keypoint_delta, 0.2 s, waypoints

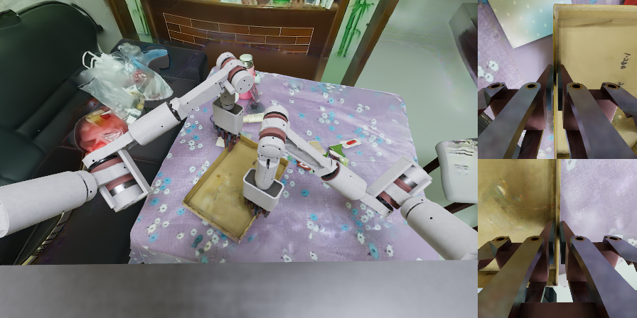R 60 632 226, 0 100 0, 84 0 -55, 6. L -25 631 460, -1 100 -1, 84 0 -55, 5. Base. Head 0 57. Camera 716, 1 84 55, 100 -1 0

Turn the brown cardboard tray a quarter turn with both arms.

R536476512501500492496501508 L475474480499500507502499492 B500500500 E500499
